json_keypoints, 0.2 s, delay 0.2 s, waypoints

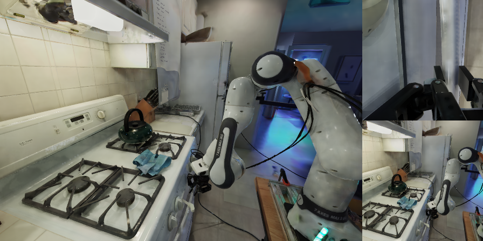R 464 -70 -158, 35 1 -94, -94 -4 -35, 22. Camera 358 522 451, 29 -90 -33, -95 -32 4
{"arm": {"points": [422.5, -71.3, -45.0, 483.7, -69.1, -150.3, 444.7, -70.5, -164.8]}}

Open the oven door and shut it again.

{"arm": {"points": [389.5, -72.1, -51.6, 433.8, -70.4, -163.5, 414.7, -71.1, -169.3]}}
